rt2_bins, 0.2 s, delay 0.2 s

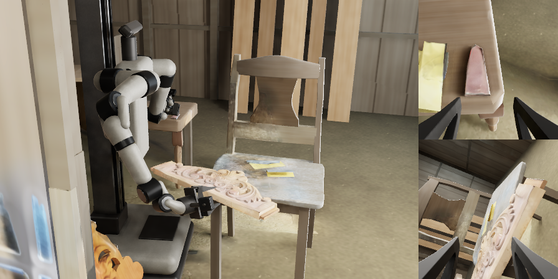R 358 -413 113, 76 66 0, 25 -29 -93, 53. L 17 777 40, 15 85 -50, 98 -19 -4, 53. Camera 479 -1818 827, -9 93 -34, 100 10 0

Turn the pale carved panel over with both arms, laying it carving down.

0 128 128 128 128 128 128 103 140 124 125 139 141 106 103
